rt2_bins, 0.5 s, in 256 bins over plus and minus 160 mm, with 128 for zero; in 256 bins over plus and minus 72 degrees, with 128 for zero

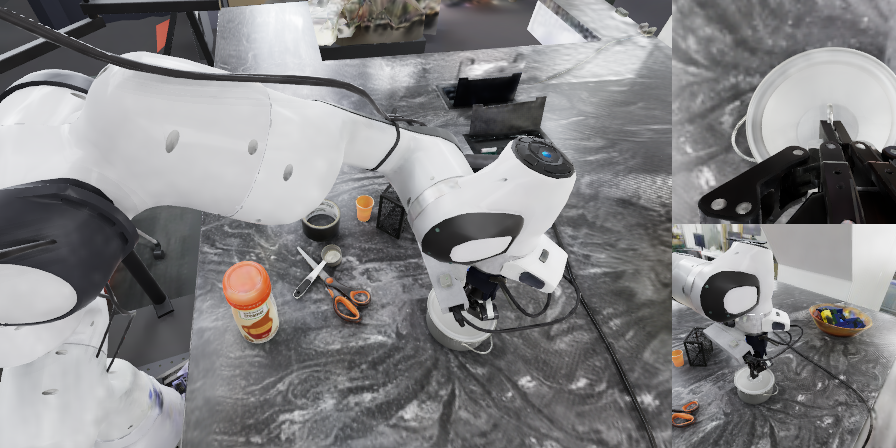R 600 -58 78, 1 0 -100, 19 98 1, 3. Camera 284 -285 697, 21 59 -78, 94 -33 0

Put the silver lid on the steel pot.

0 132 128 128 128 126 128 255
